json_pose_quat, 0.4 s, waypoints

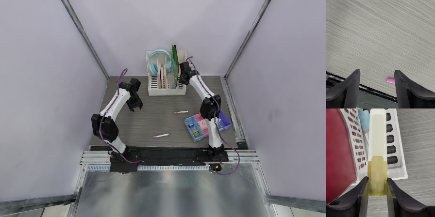R 554 -126 156, 66 -1 -75, -17 -97 -14, 22. L 299 220 170, 19 12 -98, 49 -87 -1, 42. Camera -167 10 966, 50 2 -86, 0 -100 -3
{"right": {"position": [0.554, -0.126, 0.156], "rotation": [0.036, -0.930, 0.107, -0.349], "gripper": 0.022}, "left": {"position": [0.299, 0.220, 0.170], "rotation": [0.033, -0.961, -0.253, -0.105], "gripper": 0.042}}

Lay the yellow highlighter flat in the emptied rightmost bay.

{"right": {"position": [0.579, -0.126, 0.116], "rotation": [0.035, -0.938, 0.105, -0.327], "gripper": 0.000}, "left": {"rotation": [0.036, -0.959, -0.258, -0.106], "gripper": 0.041}}
